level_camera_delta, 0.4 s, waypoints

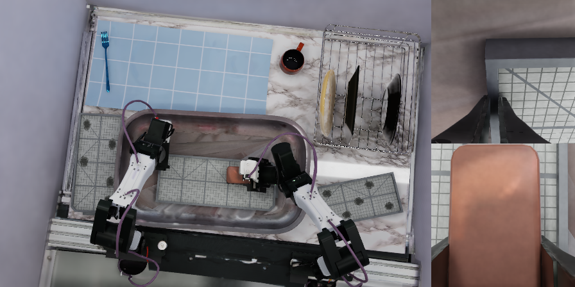R 93 1463 99, -83 55 5, 5 -1 100, 53. L -186 1478 137, 2 99 10, 100 -1 -8, 7. Camera 1505, 0 99 14, 100 0 0

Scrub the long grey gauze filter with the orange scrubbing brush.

R499500498499501500460 L499509492497498500493
